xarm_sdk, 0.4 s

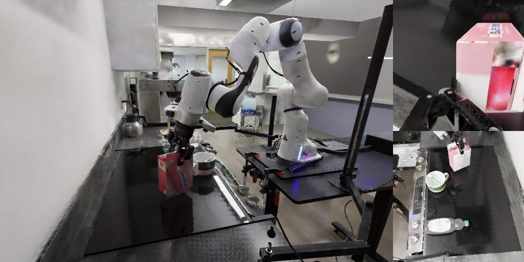R 654 126 163, 25 -21 -95, -38 88 -30, 70. Camera 728 808 479, -22 -93 -29, -97 23 0
arm.set_servo_cartesian([653.7, 125.6, 163.0, -162.7, 8.0, -154.3])
arm.set_gripper_position(674)

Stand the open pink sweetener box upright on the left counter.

arm.set_servo_cartesian([642.7, 125.9, 169.9, -163.8, 6.2, -154.1])
arm.set_gripper_position(507)
